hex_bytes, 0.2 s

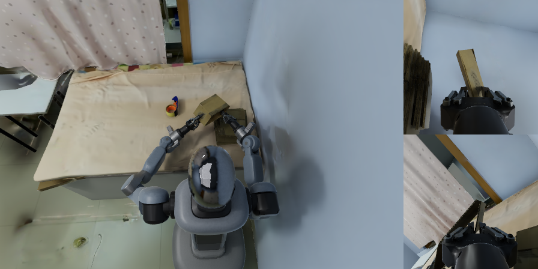R 106 1080 779, -54 7 84, 65 67 37, 11. L -8 1111 757, 80 -31 51, -29 -95 -12, 34. Camera 1300, -1 87 49, 100 1 0

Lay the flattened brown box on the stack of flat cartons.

800800800800800800E3096D8007FA800800800AC3
